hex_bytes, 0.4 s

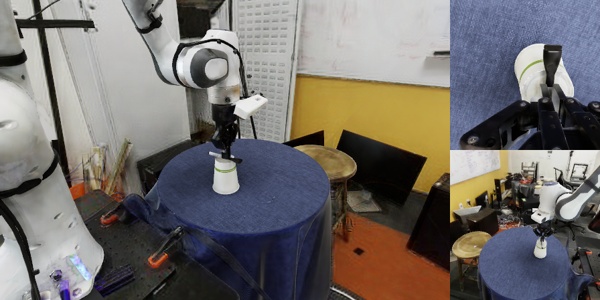R -8 350 669, 0 100 0, -52 0 -86, 10. Camera 475, -2 45 89, 100 3 0

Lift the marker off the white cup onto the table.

6487BC6F17F67FE6C7FEA
